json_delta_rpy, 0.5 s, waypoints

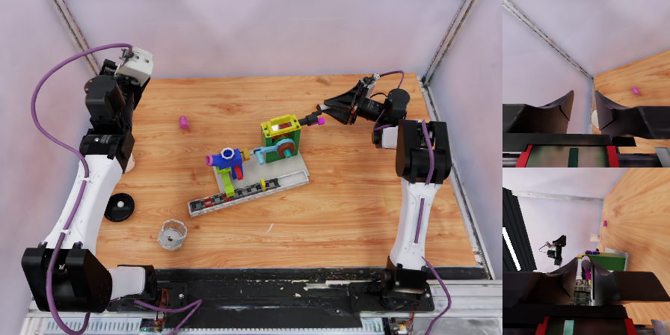R 512 -185 149, 44 90 4, 6 1 -100, 25. L 425 346 361, 98 17 -9, 9 -80 -60, 44. Camera -179 3 955, 51 4 -86, 1 -100 -4

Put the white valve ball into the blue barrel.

{"right": {"position": {"x": 0.7, "y": 0.0, "z": -0.5}, "rotation": {"roll": 0.0, "pitch": -0.3, "yaw": 0.1}, "grip": 0.28}, "left": {"position": {"x": -45.7, "y": 47.2, "z": -66.5}, "rotation": {"roll": -13.9, "pitch": 11.3, "yaw": 7.2}}}
